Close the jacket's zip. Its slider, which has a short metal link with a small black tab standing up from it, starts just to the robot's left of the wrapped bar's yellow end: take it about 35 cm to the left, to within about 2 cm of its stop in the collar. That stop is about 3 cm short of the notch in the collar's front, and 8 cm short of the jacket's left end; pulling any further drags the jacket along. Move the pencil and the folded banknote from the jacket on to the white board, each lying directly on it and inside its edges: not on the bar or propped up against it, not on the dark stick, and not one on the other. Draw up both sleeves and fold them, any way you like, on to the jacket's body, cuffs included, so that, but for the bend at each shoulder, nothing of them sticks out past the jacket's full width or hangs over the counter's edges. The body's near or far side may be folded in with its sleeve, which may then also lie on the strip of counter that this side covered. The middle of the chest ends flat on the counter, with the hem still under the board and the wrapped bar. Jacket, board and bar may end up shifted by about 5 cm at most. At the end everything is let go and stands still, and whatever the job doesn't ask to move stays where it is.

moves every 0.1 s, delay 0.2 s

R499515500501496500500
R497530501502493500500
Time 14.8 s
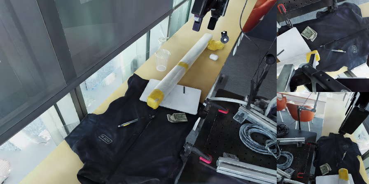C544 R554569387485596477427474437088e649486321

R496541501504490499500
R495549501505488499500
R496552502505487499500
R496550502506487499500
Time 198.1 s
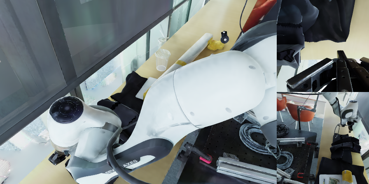C544 R438661334470593519446499416000e563551308

R486506503505500505500
R487505503505500505500
R487505503504500505500
R487505503504500505500
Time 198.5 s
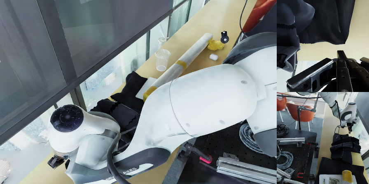C544 R436665334468592520446500416000e562556308

R489503503504501505500
R490500503504501504500
R491498503504500504500
R492496503503500504500
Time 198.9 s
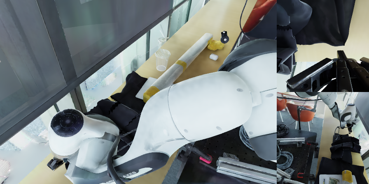C544 R434667334467592521446500416000e562559308

R493496503503500504500
R494496503503500503500
R495497502503500503500
R497498501
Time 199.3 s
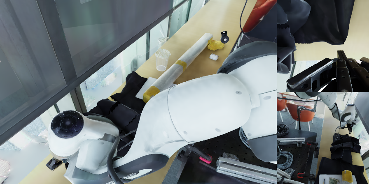C544 R433667334465591522446500416000e562560308

hold
hold
hold
hold
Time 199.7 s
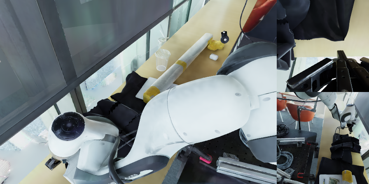C544 R432667335463590524446500416000e562561308

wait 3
R497507507
R491514514
R490521516
R489526516
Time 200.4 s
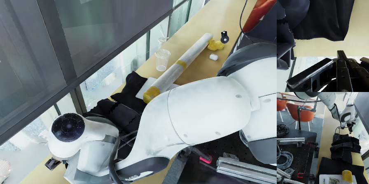C544 R432667335463590525446501416000e562562308

R491528511
R493528505
R495527500
R496526498
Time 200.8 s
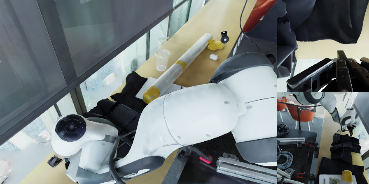C544 R430673340462589526446501416000e561569312

R500519495
R504513493
R507506491
R508501489
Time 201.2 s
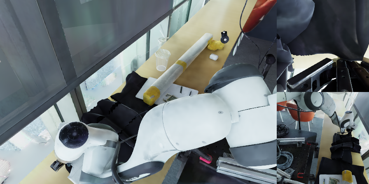C544 R430681340462589526446501416000e561577314

R511499487
R515498487
R519498486498501497500
R521499484498501497500
